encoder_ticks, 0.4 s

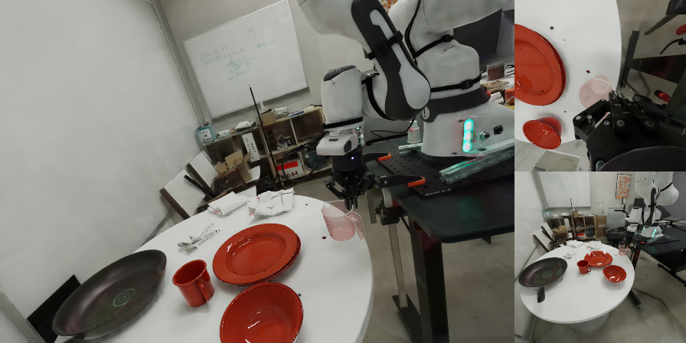R joints 25 28 -15 -170 -15 204 -72, 290 66 97, 11 2 -99, -98 -14 -11, 4. Camera 381 672 455, 18 -94 -30, -95 -9 -31
2332,2363,1881,112,1882,4374,1232,4

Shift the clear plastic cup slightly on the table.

2335,2371,1883,115,1881,4378,1233,0
